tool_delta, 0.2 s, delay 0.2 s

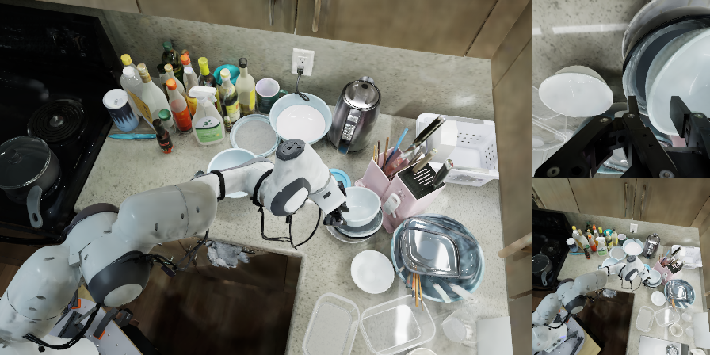R 213 1058 428, 48 87 -13, 27 -1 96, 36. Camera 1223, -1 89 46, 100 1 0

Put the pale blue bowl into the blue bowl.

R497503531499499501501
